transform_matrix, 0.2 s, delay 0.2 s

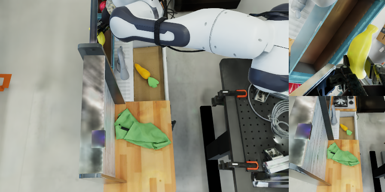R 825 -347 240, 50 0 -87, 68 61 40, 26. Camera 643 230 1148, 0 -33 -94, -100 -1 0
matrix: -0.529 0.685 0.502 0.825 0.791 0.612 -0.002 -0.347 -0.308 0.396 -0.865 0.240; gripper: 0.026

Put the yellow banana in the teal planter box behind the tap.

matrix: -0.538 0.699 0.471 0.824 0.794 0.608 0.003 -0.316 -0.284 0.376 -0.882 0.196; gripper: 0.000
